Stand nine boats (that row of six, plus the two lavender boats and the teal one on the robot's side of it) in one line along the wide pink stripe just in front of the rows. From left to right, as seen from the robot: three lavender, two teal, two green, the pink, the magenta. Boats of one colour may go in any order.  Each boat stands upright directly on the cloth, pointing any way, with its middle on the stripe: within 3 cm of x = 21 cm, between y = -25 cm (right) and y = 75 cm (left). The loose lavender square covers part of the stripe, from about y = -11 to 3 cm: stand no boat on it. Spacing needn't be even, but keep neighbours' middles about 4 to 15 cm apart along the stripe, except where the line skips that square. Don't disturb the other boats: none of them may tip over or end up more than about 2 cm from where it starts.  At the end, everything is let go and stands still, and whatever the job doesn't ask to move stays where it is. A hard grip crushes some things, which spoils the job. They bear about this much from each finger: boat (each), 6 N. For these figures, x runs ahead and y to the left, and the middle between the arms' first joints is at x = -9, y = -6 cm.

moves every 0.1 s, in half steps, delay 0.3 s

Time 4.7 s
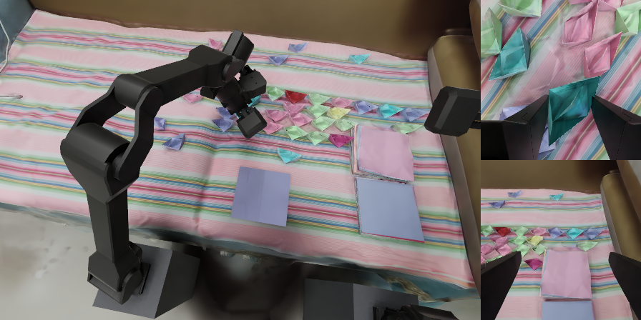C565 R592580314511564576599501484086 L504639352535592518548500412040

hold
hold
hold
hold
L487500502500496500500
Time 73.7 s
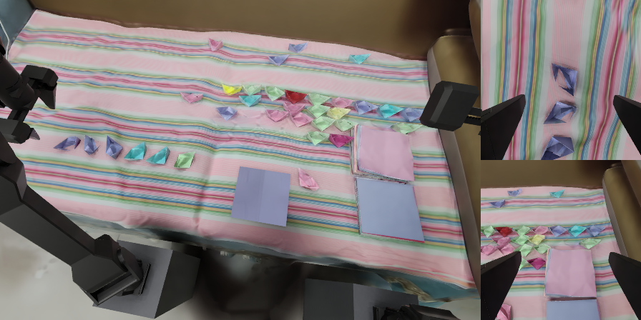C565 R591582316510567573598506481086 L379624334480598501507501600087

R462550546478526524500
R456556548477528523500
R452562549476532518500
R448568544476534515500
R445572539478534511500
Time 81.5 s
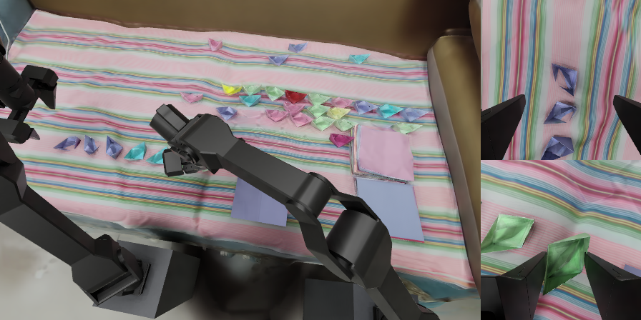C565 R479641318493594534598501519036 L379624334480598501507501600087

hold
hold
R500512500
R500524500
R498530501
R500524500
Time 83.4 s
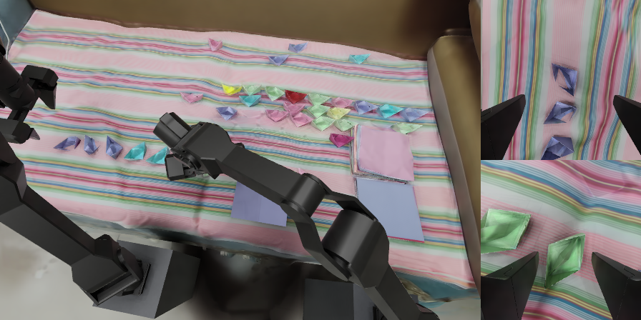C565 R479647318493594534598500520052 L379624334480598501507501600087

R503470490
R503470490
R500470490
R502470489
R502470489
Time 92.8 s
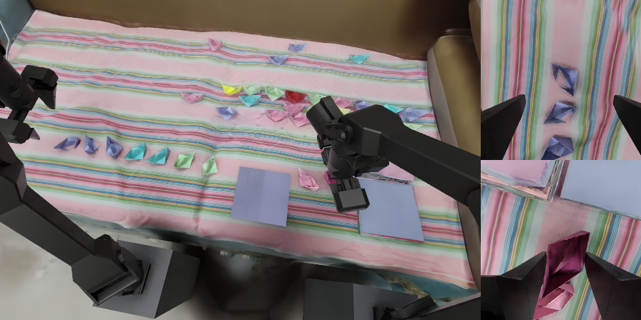C565 R560641304526596504512501401037 L379624334480598501507501600087

R502518499
R500514500
R499508498500500500519
R499504498500500500519
R500500500500500500508
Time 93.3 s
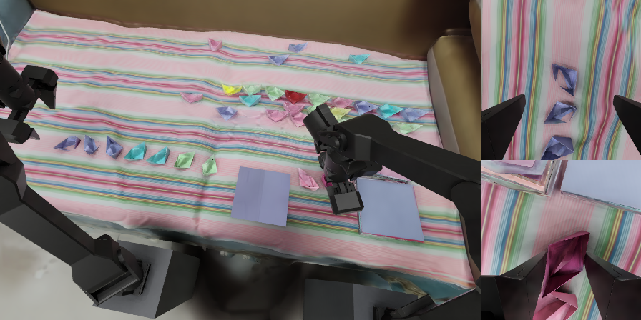C565 R560647304526596504512501401037 L379624334480598501507501600087

hold
hold
hold
hold
R499496498
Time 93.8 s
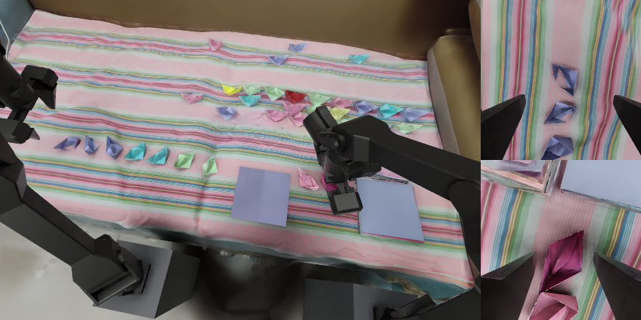C565 R559647304526596504512501401056 L379624334480598501507501600087

R499490498
R494480499
R492474499
R492470499
R493470498
R493470498
R492472499
R492470499
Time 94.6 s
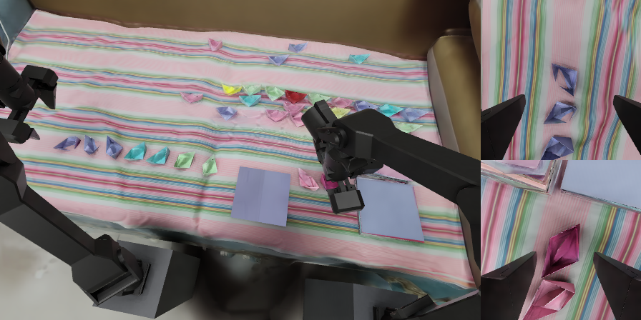C565 R558642303526596504513501401056 L379624334480598501507501600087

R492470499
R494480499
R499480498500500500530
R500474500500500500530
R498468501500500500516
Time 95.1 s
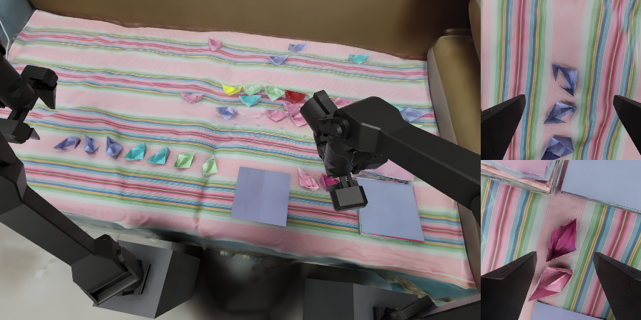C565 R556635303526596504513501401056 L379624334480598501507501600087

R499470498
R499470498
R500470500
R500470500
R500482500
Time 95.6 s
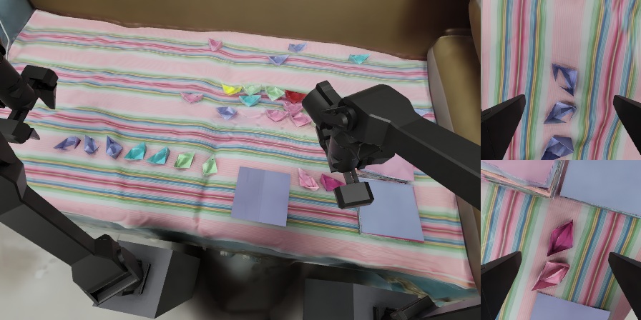C565 R556629303527596504513500401086 L379624334480598501507501600087

R500494500
hold
hold
hold
hold
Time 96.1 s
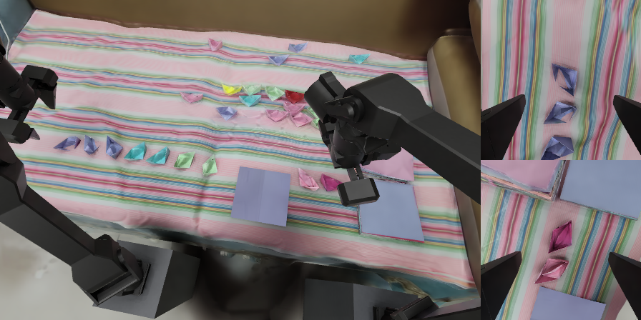C565 R556624303527596504513500401086 L379624334480598501507501600087

hold
hold
hold
hold
hold
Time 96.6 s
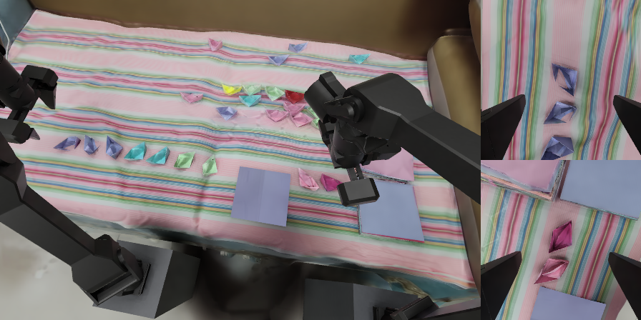C565 R556624303527596504513500401086 L379624334480598501507501600087

hold
hold
hold
hold
hold
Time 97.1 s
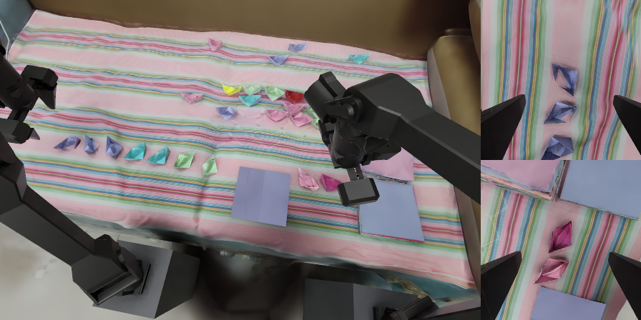C565 R556624303527596504513500401086 L379624334480598501507501600087

done
